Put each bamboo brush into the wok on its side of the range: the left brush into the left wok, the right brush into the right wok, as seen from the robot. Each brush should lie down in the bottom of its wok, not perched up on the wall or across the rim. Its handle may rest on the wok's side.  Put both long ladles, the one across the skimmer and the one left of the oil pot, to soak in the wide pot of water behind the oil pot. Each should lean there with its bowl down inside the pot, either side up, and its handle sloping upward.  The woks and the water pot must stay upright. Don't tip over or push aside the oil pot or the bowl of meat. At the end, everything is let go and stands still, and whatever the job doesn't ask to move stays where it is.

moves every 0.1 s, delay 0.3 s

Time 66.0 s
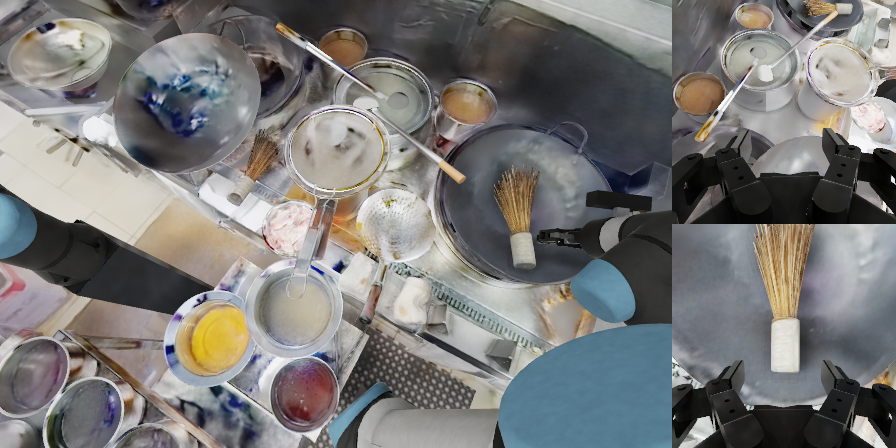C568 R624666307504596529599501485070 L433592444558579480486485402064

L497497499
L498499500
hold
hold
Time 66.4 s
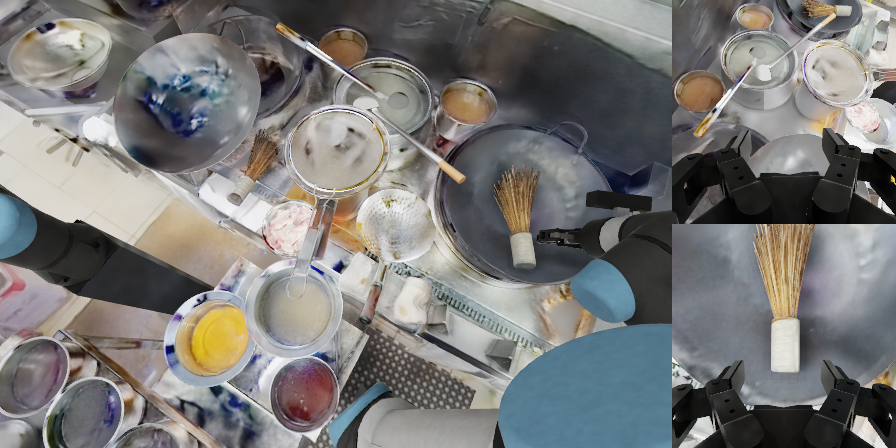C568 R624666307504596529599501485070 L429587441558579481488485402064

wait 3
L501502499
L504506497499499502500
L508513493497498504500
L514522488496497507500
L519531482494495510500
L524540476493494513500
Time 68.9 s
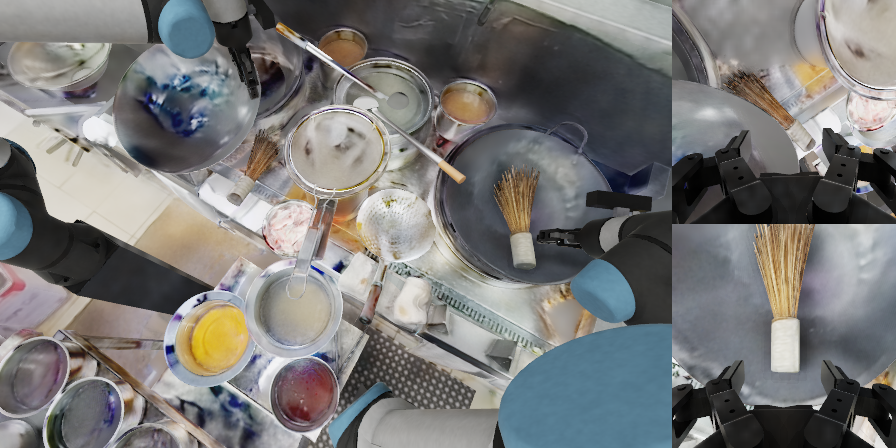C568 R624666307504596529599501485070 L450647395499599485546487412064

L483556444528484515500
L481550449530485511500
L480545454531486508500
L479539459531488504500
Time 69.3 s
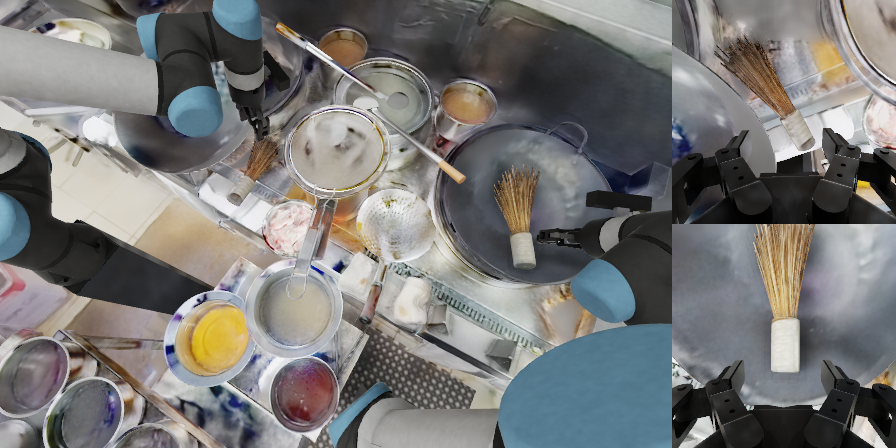C568 R624666307504596529599501485070 L447663380481598502559513420064

L479534463531489501500
L480529468530491498500
L481524472529493495500
L483519476527494493500
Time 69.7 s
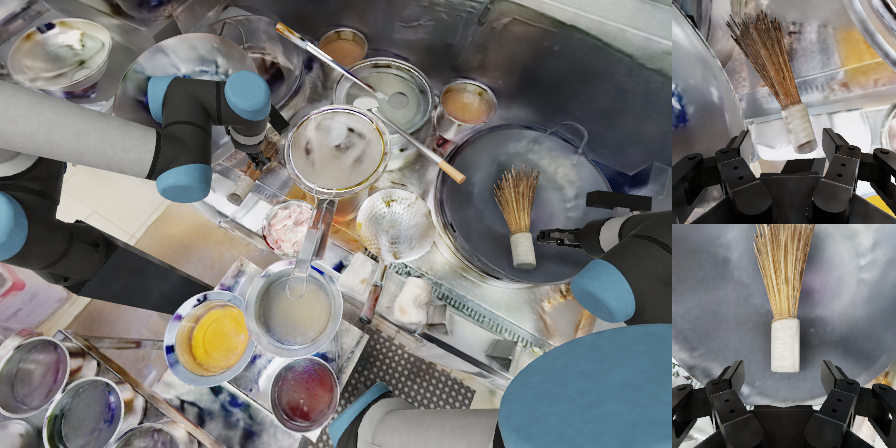C568 R624666307504596529599501485070 L442675368472593523566536434064

L485515480525496492500
L487512483523497491500
L489509486520498491500
L491507489517498491500
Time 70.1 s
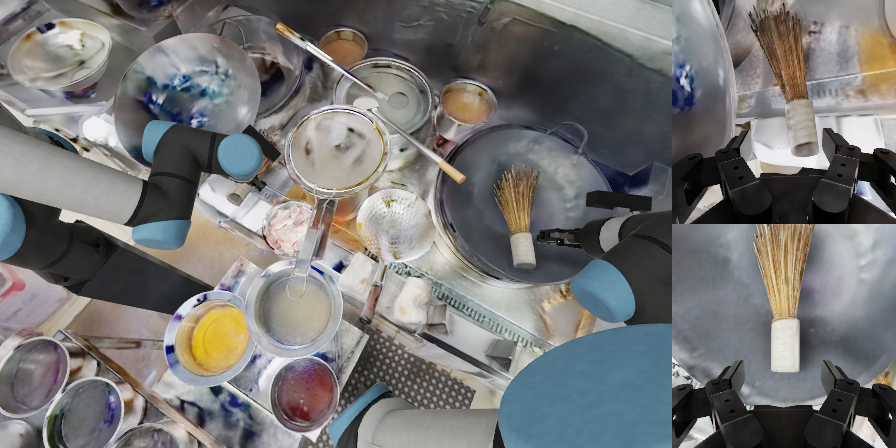C568 R624666307504596529599501485070 L438681361472586543571549450064

L493505491514499492500
L495503493511499493500
L497502495508500495500
L499501496505500497500
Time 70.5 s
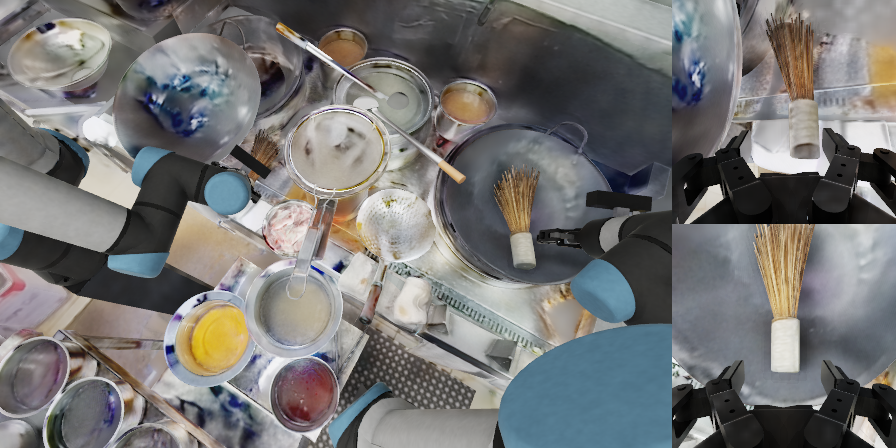C568 R624666307504596529599501485070 L434684358476579557576551460064

L500500497503500498500
hold
hold
hold
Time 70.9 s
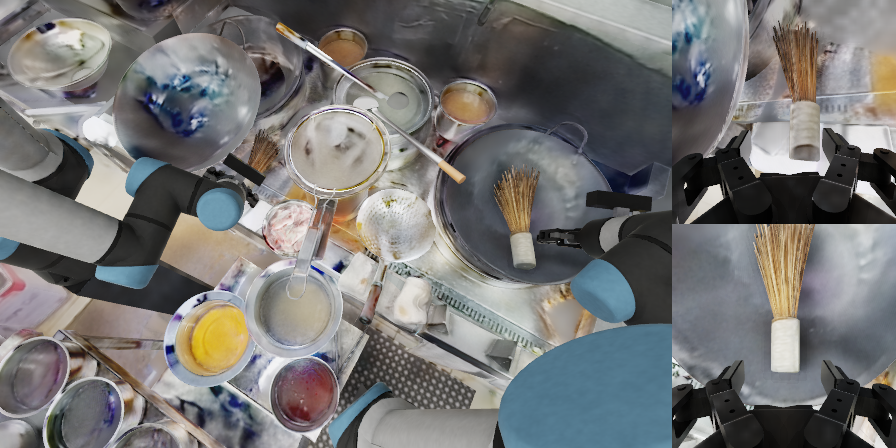C568 R624666307504596529599501485070 L433685357479576562578551465064

hold
hold
hold
hold
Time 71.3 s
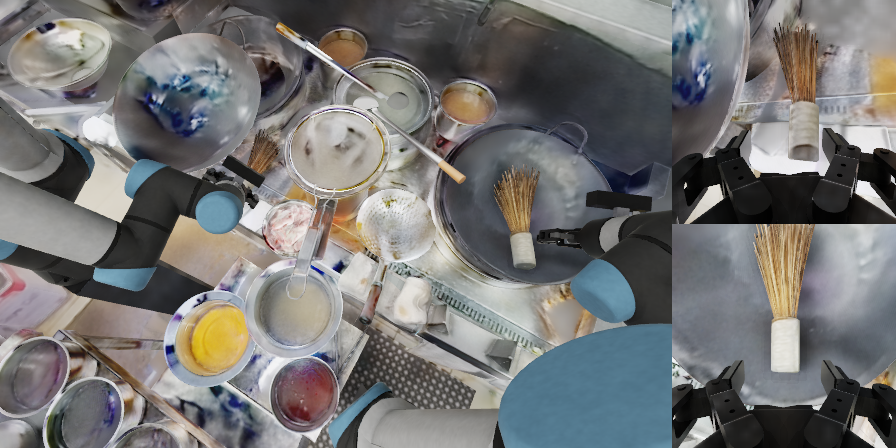C568 R624666307504596529599501485070 L433685356480575563579550465064

L500505504
L501510508
L502515511
L502518514
L503519515
L503520516501500500500
L502520516
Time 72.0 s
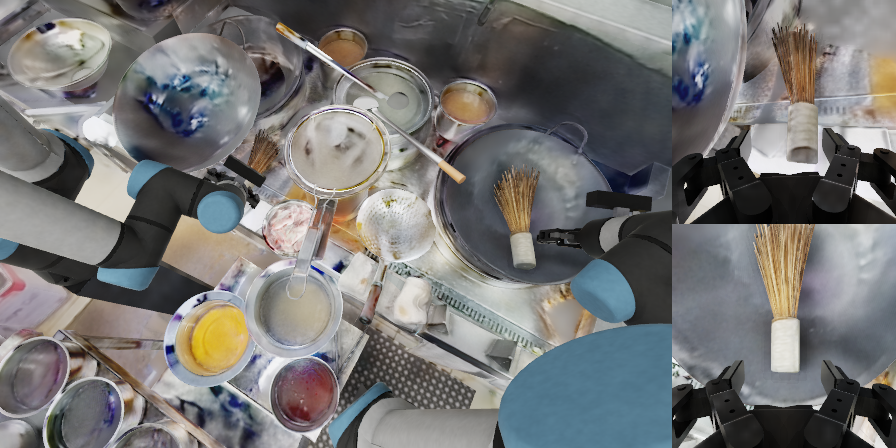C568 R624666307504596529599501485070 L434686357480575563579550465064

L503521516
L502516513
L502516513
L502516513500499499500
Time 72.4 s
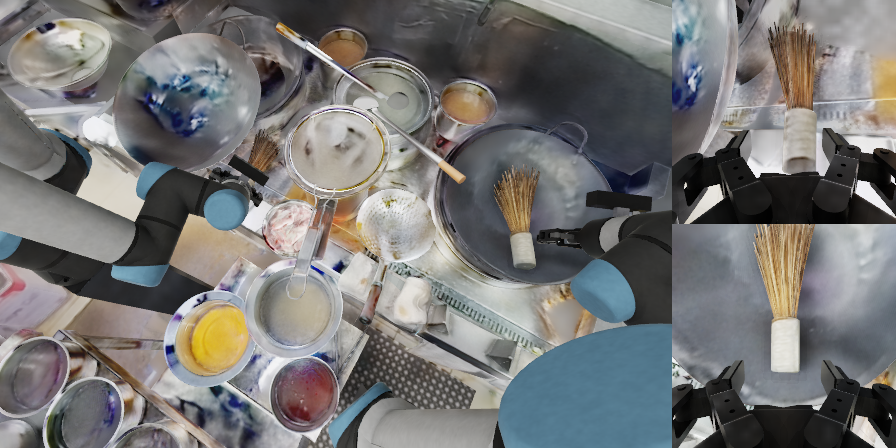C568 R624666307504596529599501485070 L435691361480575563579551465064

L502517515
L502518516
L502519517
L502520517501499500500
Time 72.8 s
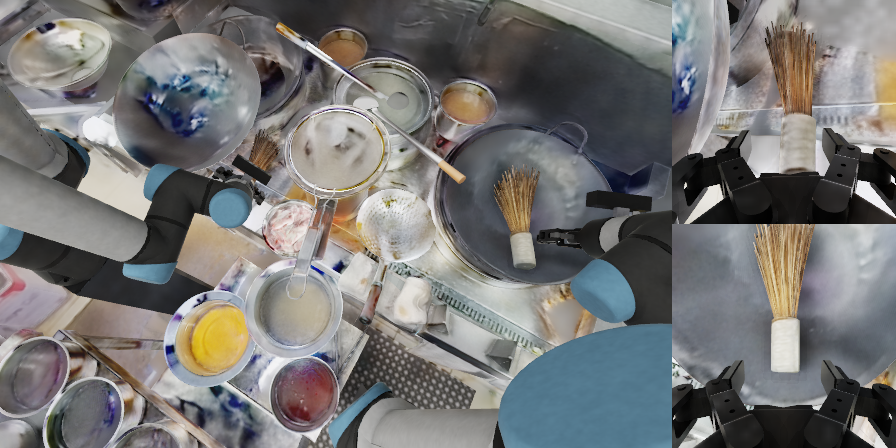C568 R624666307504596529599501485070 L435695364480575564579551465064

L503520517
L503520517
L502515513
L502515514
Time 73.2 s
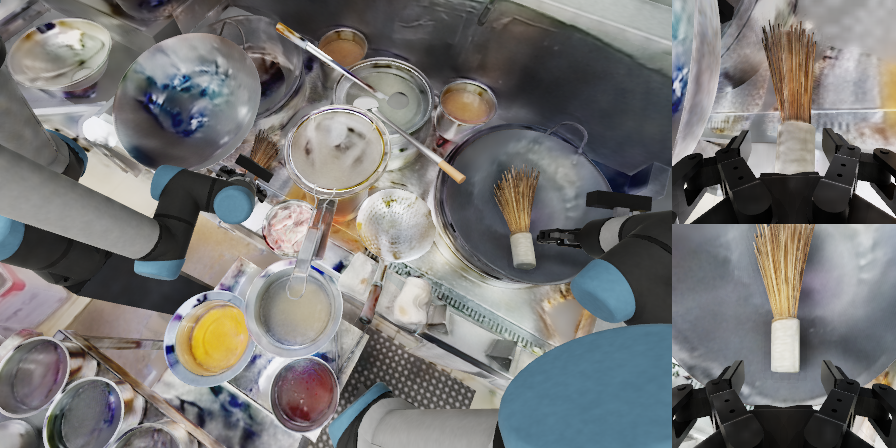C568 R624666307504596529599501485070 L435699367480575564579550466064

L501515514
L501516516501500499500
L501517517
L501517517
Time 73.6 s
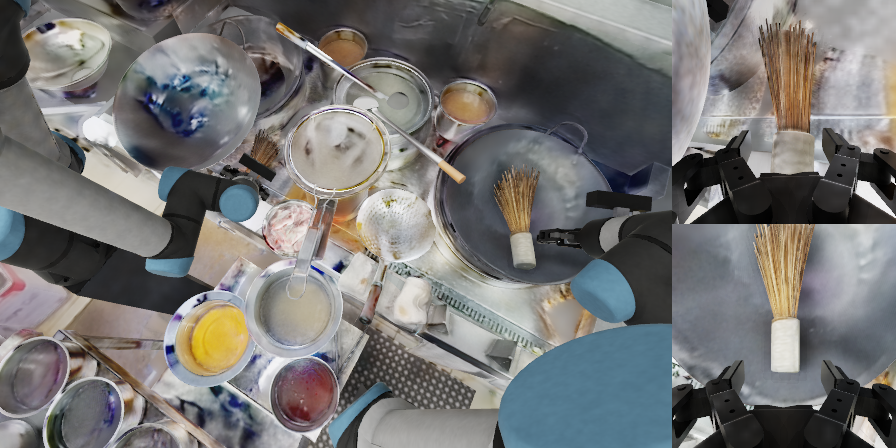C568 R624666307504596529599501485070 L436703371480574564580551467064

L501517516
L501516515
L500513513
L500511512500499499500
